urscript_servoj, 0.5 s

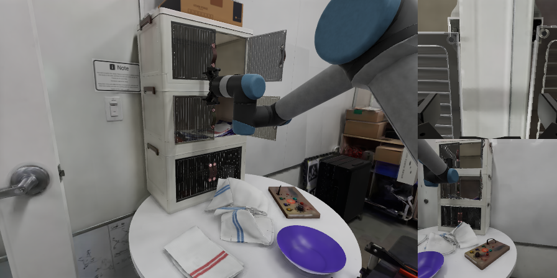R joints -190 -53 81 -209 -80 90, 864 24 553, 100 0 1, 1 0 -100, 85. Camera 130 501 538, 80 -55 -23, -57 -82 1
servoj([-3.3223, -0.9166, 1.4165, -3.6496, -1.3913, 1.5713])
rq_move(1)

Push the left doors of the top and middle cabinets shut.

servoj([-3.3268, -0.8982, 1.3910, -3.6320, -1.3763, 1.5756])
